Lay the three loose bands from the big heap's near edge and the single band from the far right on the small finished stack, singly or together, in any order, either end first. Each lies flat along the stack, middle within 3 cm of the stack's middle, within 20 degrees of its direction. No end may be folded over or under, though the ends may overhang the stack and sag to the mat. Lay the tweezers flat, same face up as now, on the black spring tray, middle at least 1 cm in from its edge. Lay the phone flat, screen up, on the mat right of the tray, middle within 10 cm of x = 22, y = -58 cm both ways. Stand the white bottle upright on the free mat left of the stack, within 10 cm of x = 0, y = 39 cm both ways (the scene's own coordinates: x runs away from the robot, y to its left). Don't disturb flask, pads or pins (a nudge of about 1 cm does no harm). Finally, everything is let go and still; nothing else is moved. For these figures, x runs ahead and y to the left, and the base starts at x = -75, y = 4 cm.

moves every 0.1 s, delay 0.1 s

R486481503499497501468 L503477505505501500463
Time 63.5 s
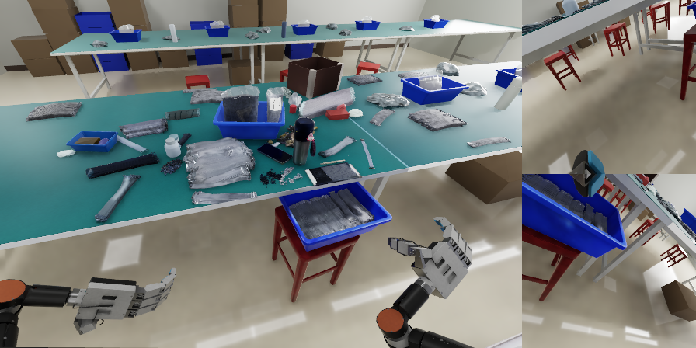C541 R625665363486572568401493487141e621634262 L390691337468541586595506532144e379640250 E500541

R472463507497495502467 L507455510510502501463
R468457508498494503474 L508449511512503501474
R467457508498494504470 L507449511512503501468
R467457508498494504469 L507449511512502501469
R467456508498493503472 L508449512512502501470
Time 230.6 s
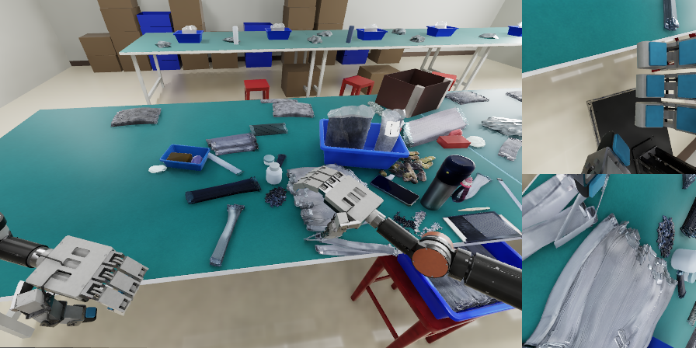C541 R550644363497597523510524403139e648616278 L414644296503600504595496531017e325582269 E500541

R500502501
R500502501
R500502501
R500502501
R500502502
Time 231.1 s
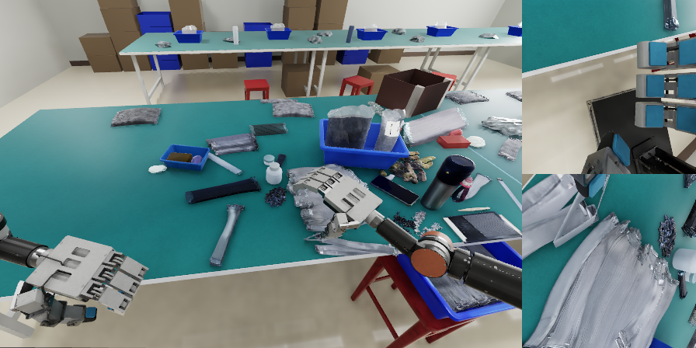C541 R550645364497597523510524403139e648615279 L414644296503600504595496531017e325582269 E500541

R500503502
R500503501
R500502501
hold
R500501501
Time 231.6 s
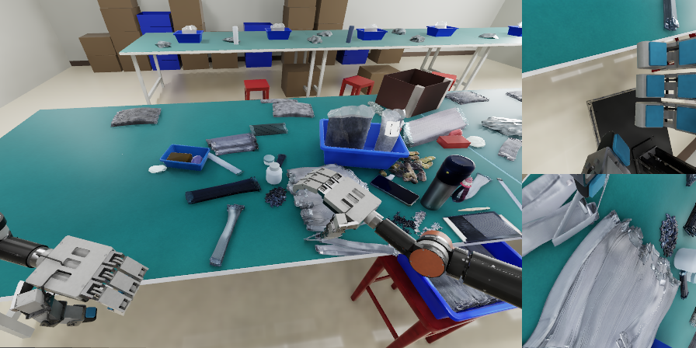C541 R550646364498597523510524403139e648615280 L414644296503600504595496531017e325582269 E500541

R500502501
R500502501
R500502501
R500502501
R500502501
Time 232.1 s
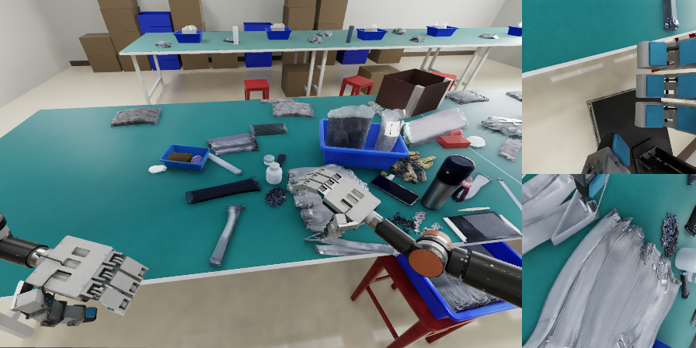C541 R550647365498597523510524403139e647615280 L414644296503600504595496531017e325582269 E500541

R500502501
R500502501
R499502501
R499502502
R500502501
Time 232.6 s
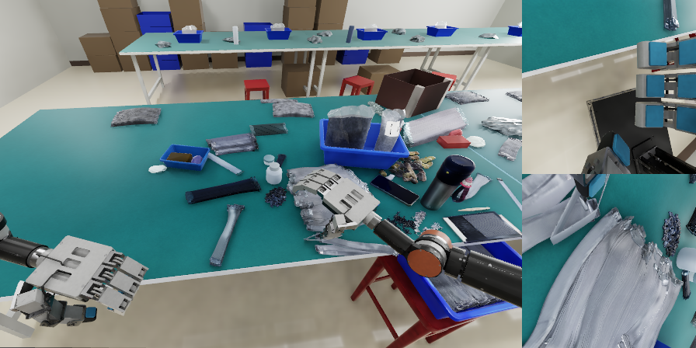C541 R550648365498597523510524403139e647614280 L414644296503600504595496531018e325582269 E500541

R500502501
R500502501
R500502501
R500502501
R500502501
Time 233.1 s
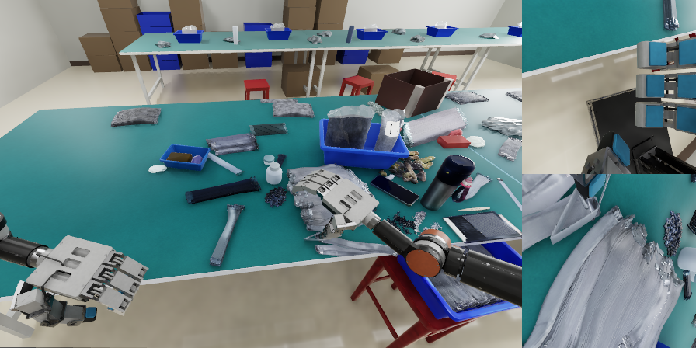C541 R550649366498597523510524403139e647614281 L414644296503600504595496531018e325582269 E500541

R500502501
R500502501
R500500500
R500500500
hold
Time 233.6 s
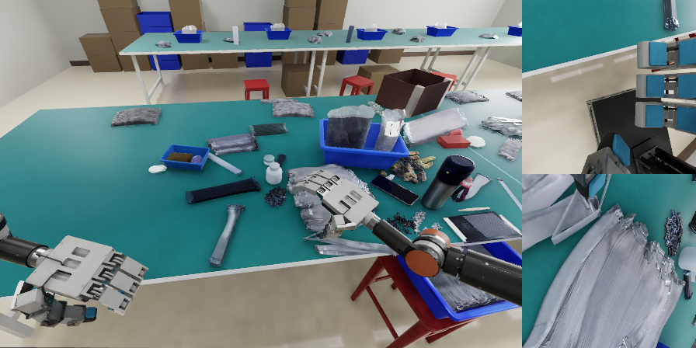C541 R550650366498597524510524403139e647614281 L414644296503600504595496531018e325582269 E500541

hold
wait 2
R500498500
R499496501
R499497502
R500498502
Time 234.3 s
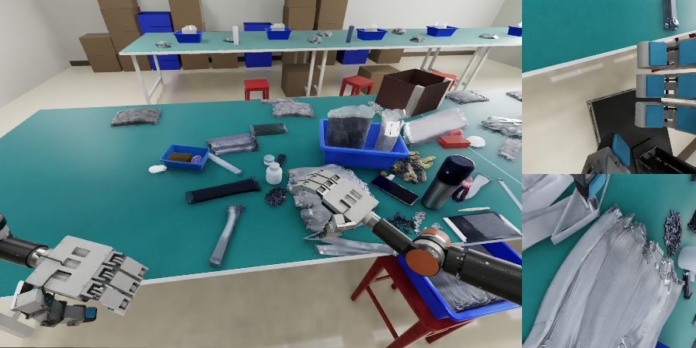C541 R550649366498597523510524403139e647614282 L414644296503600504595496531018e325582269 E500541

R500499502
hold
R500500501
R500500502
hold
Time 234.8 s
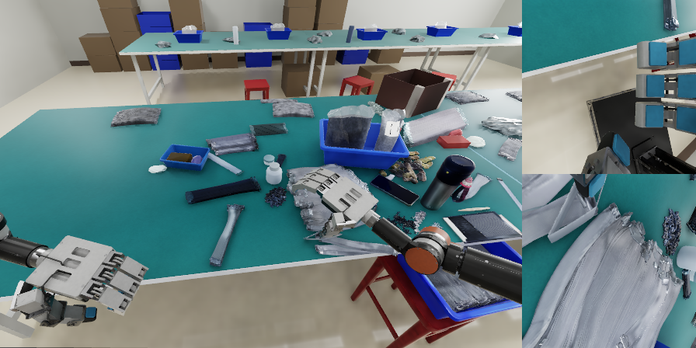C541 R550649367498597523510524403139e646613282 L414644296503600504595496531018e325582269 E500541

hold
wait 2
R500501500
R500502500
R500502501
R500502501
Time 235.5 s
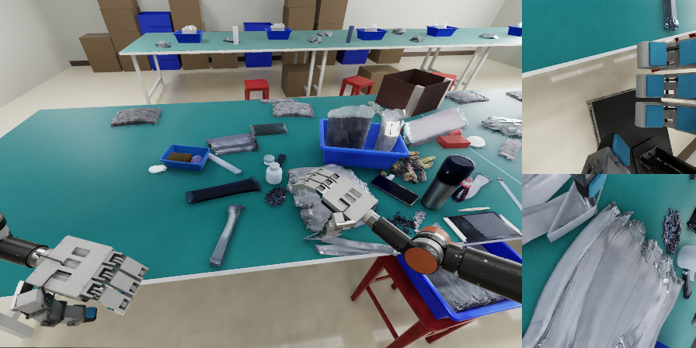C541 R550649367498597523510524403139e646613282 L414644296503600504595496531018e325582269 E500541

R500502501
R500502501
R500500500
R500500500
hold
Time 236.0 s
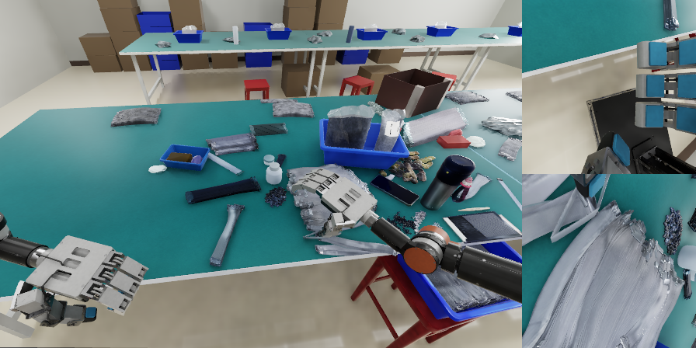C541 R550650368498597524510524403139e646613283 L414644296503600504595496531018e325582269 E500541

hold
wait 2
R500498500
R500496500
R499498501497496500500
R499501501494493500500
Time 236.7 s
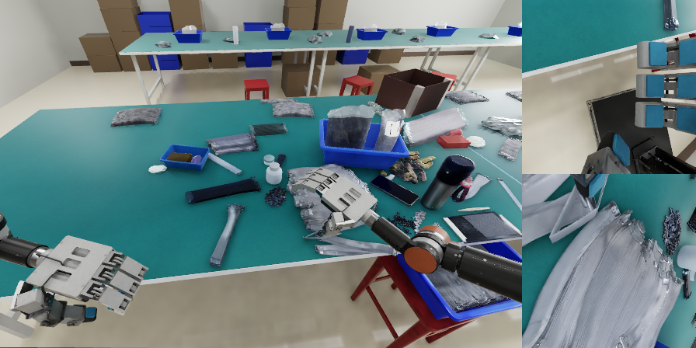C541 R549649367497598522512522403139e646612284 L414644296503600504595496531018e325582269 E500541

R501501503494494498500
R501501502495495498500
R501500502497496498500
R501501503498497498500
R500502502497497499500e498491507
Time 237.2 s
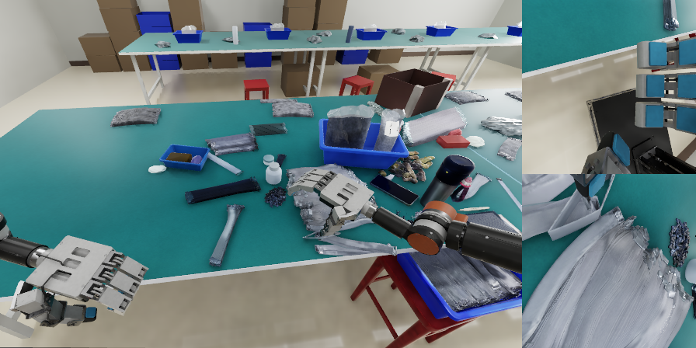C541 R549650368497599512522512403139e648600292 L414644296503600504595496531018e325582269 E500541

R500502501497497499500e497492506
R499501502497497499500
R500501502498498499500
hold
hold
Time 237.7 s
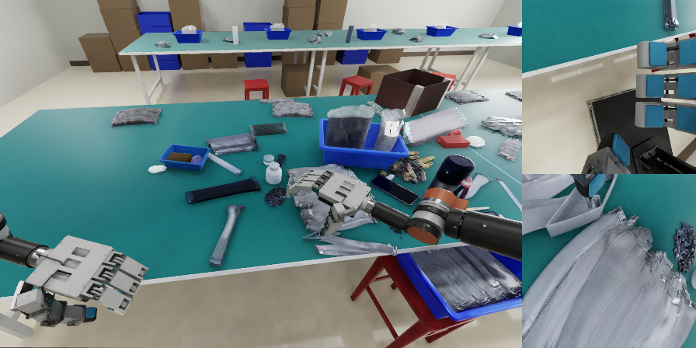C541 R549651368498600507526507404139e646595295 L414644296503600504595496531018e325582269 E500541

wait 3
R500501500
R500502500
R500502500
R500502500
Re499508496
R500502500e499509496
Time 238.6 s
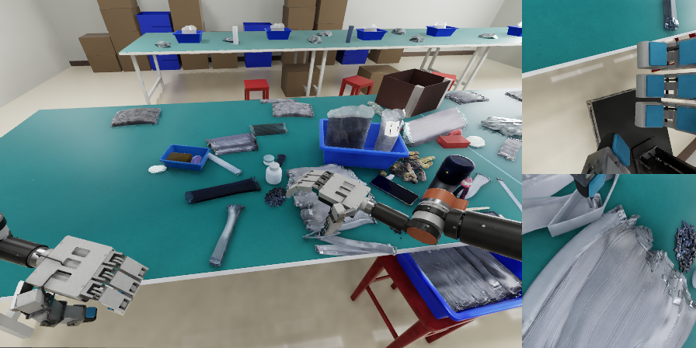C541 R549652369498600507526507404139e646596295 L414644296503600504595496531018e325582269 E500541

R500502501
hold
R500500500
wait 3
R500496500
R500491500
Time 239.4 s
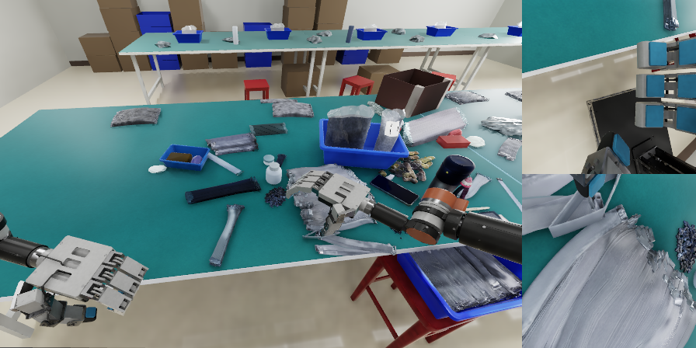C541 R549652369498600507526507404139e646598294 L414644296503600504595496531018e325582269 E500541

R495490500502502500500
R489492499504503501500
R486493496503503502500
R487494496503504502500
R487494496503504502500e488530484
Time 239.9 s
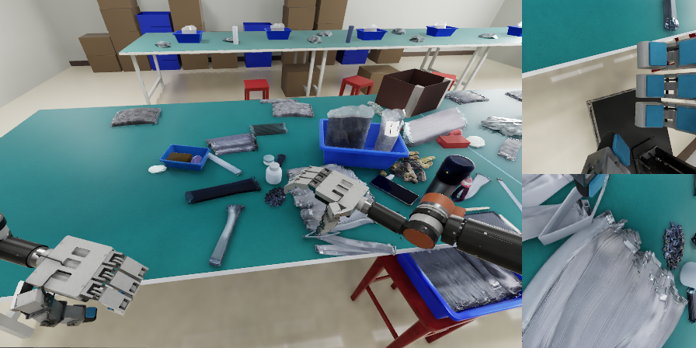C541 R545647369498599513522513403139e644604291 L414644296503600504595496531018e325582269 E500541

R490495496502503502500
R490498497501502502500
R490502497501502501500
R490502497502502500500
R491502497
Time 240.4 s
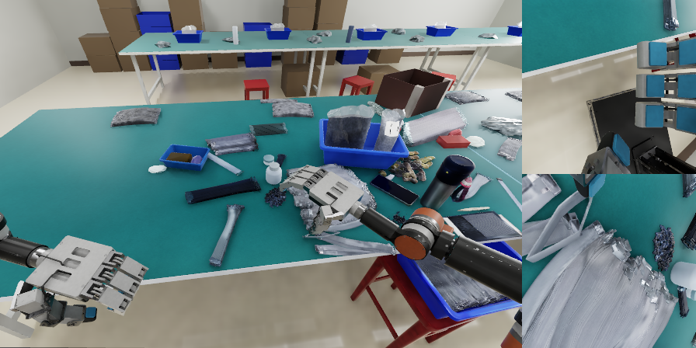C541 R540646367498598518517518403139e639615285 L414644296503600504595496531018e325582269 E500541

R492502497501501501500
R494501498
R494501497501501501500
R494501498
R494501498501501501500
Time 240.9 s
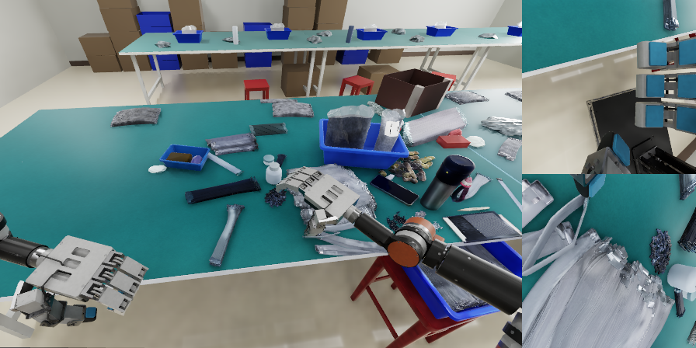C541 R536647366497598520515520403139e634621281 L414644296503600504595496531018e325582269 E500541

R496501499
R496501498
R496500499501501500500
R497501499
R497501499
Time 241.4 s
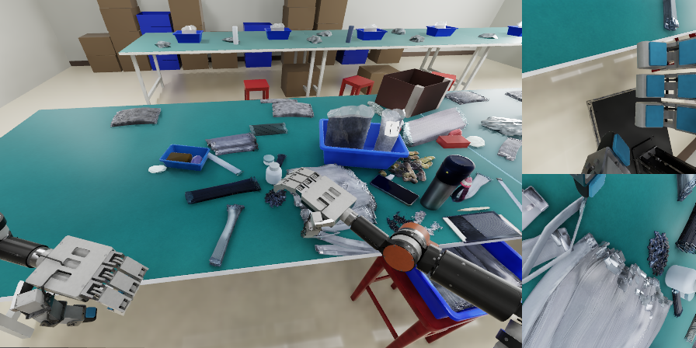C541 R534648366497597522513522403139e631623279 L414644296503600504595496531018e325582269 E500541

R497500499
R497500499500501500500
R498501499
R497501499501501501500
R498500499
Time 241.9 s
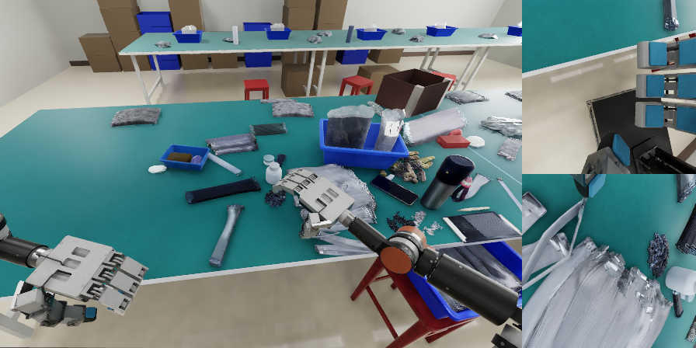C541 R533648365497597523512523403139e629625278 L414644296503600504595496531018e325582269 E500541

R498500499
R497500500
R497501499
R498500499
R498500499501501500500
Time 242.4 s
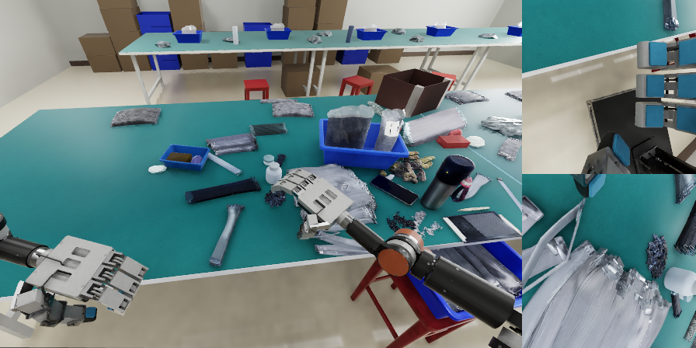C541 R532648365497597523511523403139e627626277 L414644296503600504595496531018e325582269 E500541

hold
hold
hold
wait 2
R499502505497500500500
R499503510494500499500
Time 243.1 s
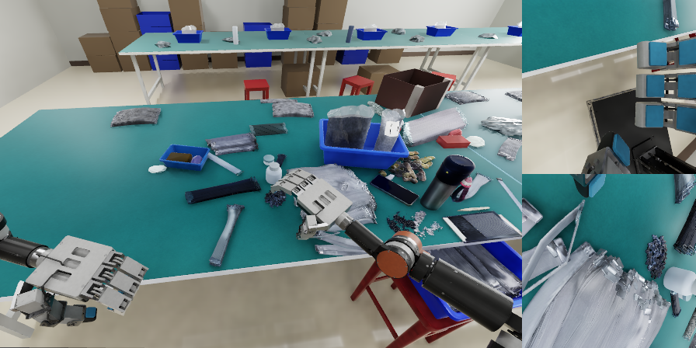C541 R531649365497597523510523403139e626626276 L414644296503600504595496531018e325582269 E500541

R499502511494500499500
R499500509495500500500
R500502507496500499500
R500504506496500499500
R500505505496500500500
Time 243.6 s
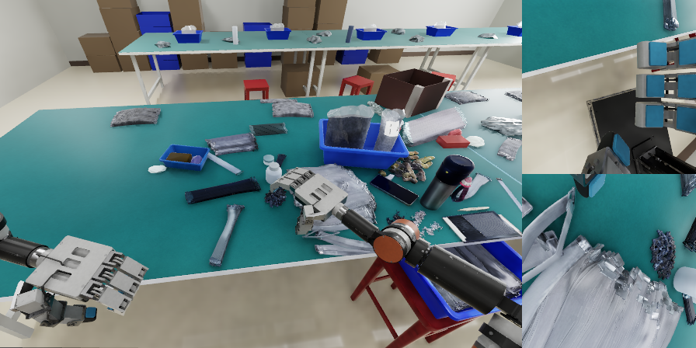C541 R531650370499599513511513401139e624623282 L414644296503600504595496531018e325582269 E500541

R500504505497500500500
R501504505497500499500
R500503505497500499500
R500503503
R500504501
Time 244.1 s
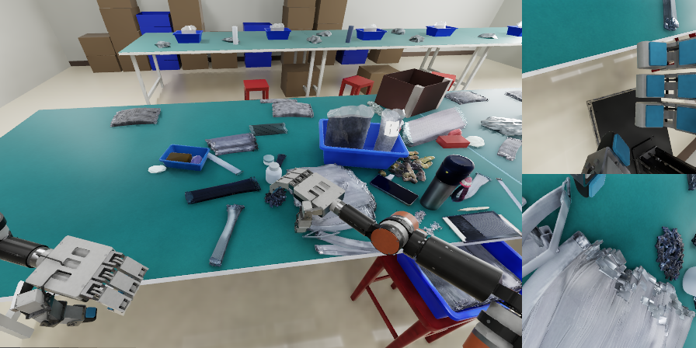C541 R531652372499600507511507401139e624619286 L414644296503600504595496531018e325582269 E500541

R500504501
R500503501
R501503501
R501503501
R500503501
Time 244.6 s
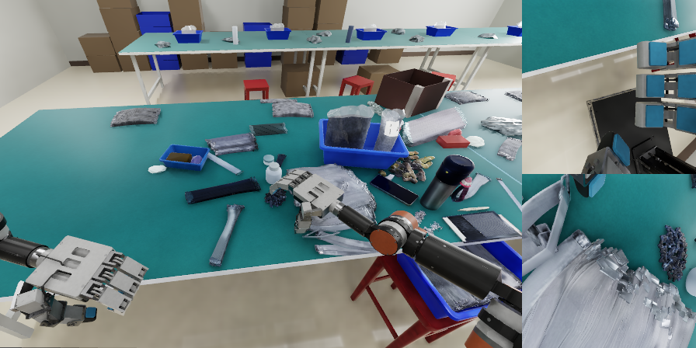C541 R531654372499600507511507401139e624618287 L414644296503600504595496531018e325582269 E500541

R500502501
hold
R500502500
R500503500
R500502500
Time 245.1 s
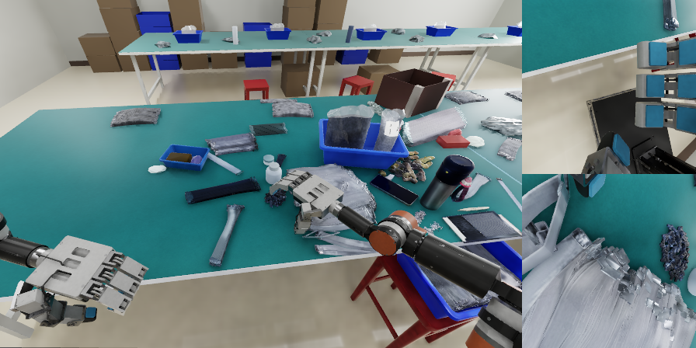C541 R531655373499600507511507401139e624617287 L414644296503600504595496531018e325582269 E500541

R501502500
R501502500
R500502500
R500502500
R500503500
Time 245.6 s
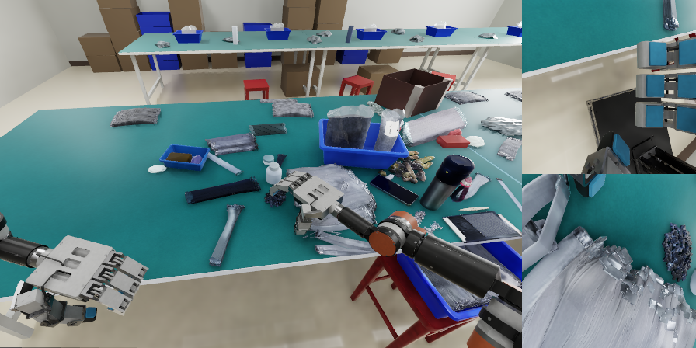C541 R531656373499600507511507401139e624617288 L414644296503600504595496531018e325582269 E500541

hold
hold
hold
hold
hold
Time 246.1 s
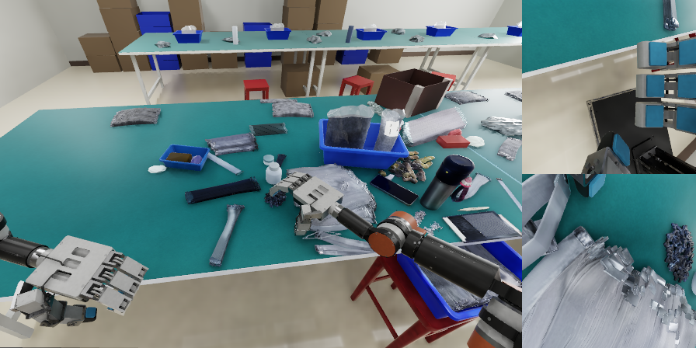C541 R531657373499600507511507401139e624617288 L414644296503600504595496531018e325582269 E500541

hold
hold
hold
hold
hold
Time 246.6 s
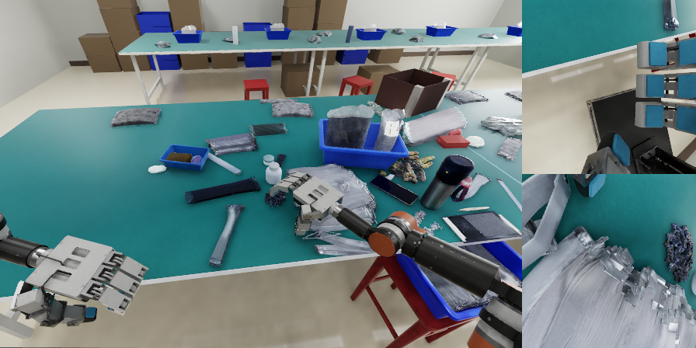C541 R531657373499600507511507401139e625617288 L414644296503600504595496531018e325582269 E500541

hold
R502480504507500501500
R504460507513500502500
R508473503508500502500
R512492500503501501500
R514497499
R513497498502501500500
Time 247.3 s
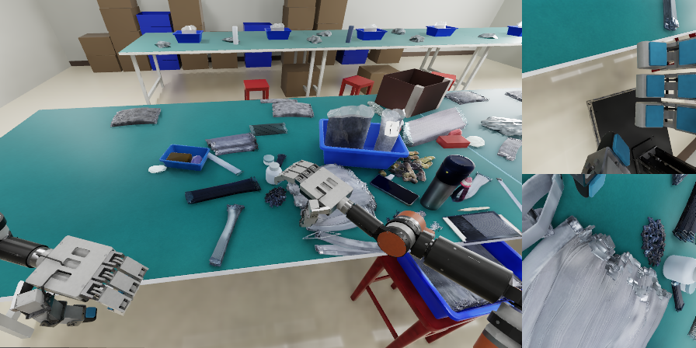C541 R535646374498598520510520402139e629619285 L414644296503600504595496531018e325582269 E500541

R514496499
R514497499501501500500
R513497499
R513498499501501500500
R514499499
